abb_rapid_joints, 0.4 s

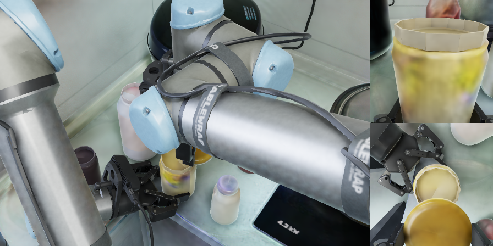R joints -49 -84 -119 -69 90 -26, 395 -43 163, 0 0 -100, 92 -39 0, 77. L joints -62 -131 -156 16 19 91, 411 -8 19, 43 -85 -31, -89 -45 0, 75. Camera -119 -4 799, 67 -2 -74, -3 -100 0
T_ROB_R: MoveAbsJ [-49.2,-83.6,-119.4,-68.6,90.2,-26.3], vmax, fine, tool0;
T_ROB_R: g_MoveTo 76.8;
T_ROB_L: MoveAbsJ [-61.9,-131.3,-155.9,16.1,19.1,91.4], vmax, fine, tool0;
T_ROB_L: g_MoveTo 74.9;

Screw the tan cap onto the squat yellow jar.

T_ROB_R: MoveAbsJ [-47.6,-89.0,-119.1,-63.5,90.3,-24.7], vmax, fine, tool0;
T_ROB_R: g_MoveTo 36.8;
T_ROB_L: g_MoveTo 34.5;
